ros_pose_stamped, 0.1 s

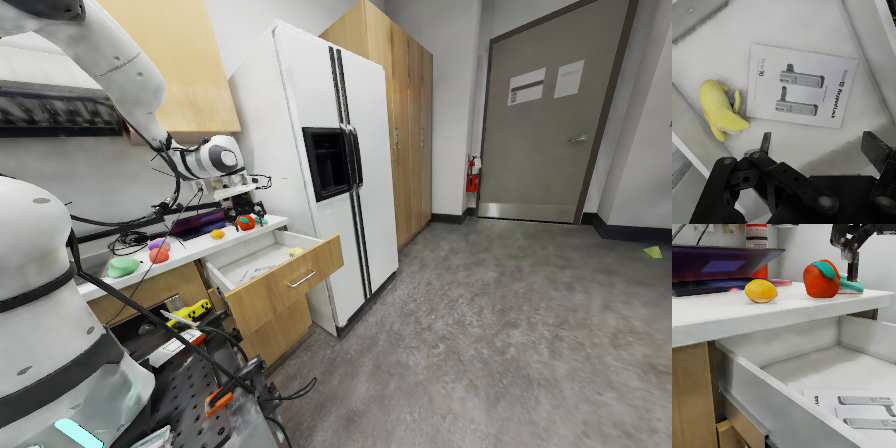R 408 344 245, 0 -1 -100, -89 46 0, 89. Camera 193 -447 452, 62 72 -31, 72 -68 -15
pose: {position: {x: 0.4085, y: 0.3442, z: 0.2453}, orientation: {x: 0.521, y: -0.854, z: 0.002, w: 0.002}}
gripper: {position: 0.0892}

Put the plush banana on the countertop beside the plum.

pose: {position: {x: 0.4607, y: 0.3408, z: 0.2233}, orientation: {x: 0.542, y: -0.840, z: -0.003, w: -0.001}}
